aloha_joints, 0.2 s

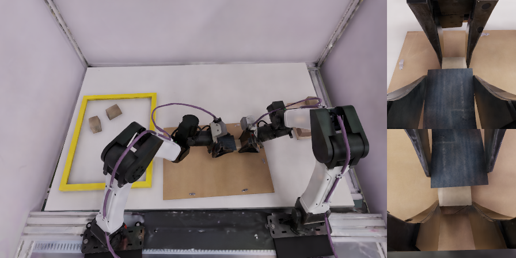R joints 2 111 56 -33 -62 -87, 304 -163 21, -2 88 -48, 100 2 0, 38. L joints -41 126 60 50 45 15, 309 -116 52, 4 -98 -20, -100 -3 -5, 65. Camera -98 30 856, 51 -1 -86, -7 -100 -3
[-0.721, 2.205, 1.044, 0.874, 0.786, 0.257, 0.75, 0.037, 1.931, 0.976, -0.570, -1.074, -1.518, 0.44]

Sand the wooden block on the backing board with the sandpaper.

[-0.691, 2.162, 0.957, 0.815, 0.796, 0.269, 0.28, 0.046, 1.933, 0.973, -0.562, -1.076, -1.502, 0.00]
